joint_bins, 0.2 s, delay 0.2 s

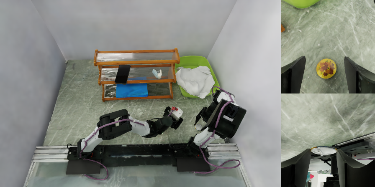R joints -32 92 53 -67 -3 11, 140 -374 56, -20 19 -96, -69 -72 0, 43. L joints -77 128 71 42 -27 -7, 204 -238 67, 64 -73 -23, -75 -66 -1, 66. Camera -186 9 956, 53 -3 -85, -2 -100 2

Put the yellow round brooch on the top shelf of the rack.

128 128 128 128 128 128 121 128 128 128 128 128 128 187
